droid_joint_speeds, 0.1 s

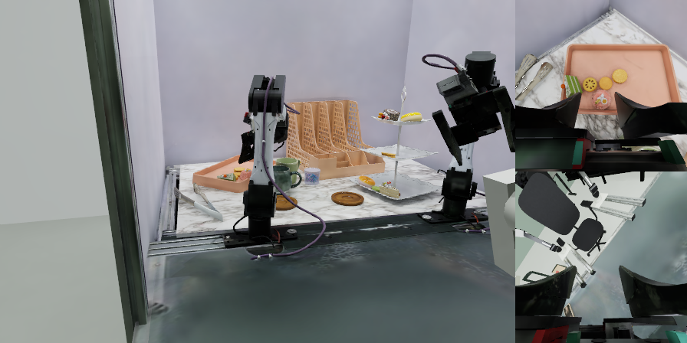R joints 140 61 62 -21 -5 27, -282 -91 297, -76 56 -34, 65 61 -45, 88. L joints -23 109 77 -24 -58 -53, 451 264 106, 59 68 -44, 76 -66 0, 69. Camera -875 492 478, 93 -19 -30, -20 -98 0

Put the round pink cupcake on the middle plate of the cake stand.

[0.00, 0.00, 0.00, 0.00, 0.00, 0.00, 0.00, 0.08, 0.25, -0.01, 0.02, 0.24, -0.08, 0.15]
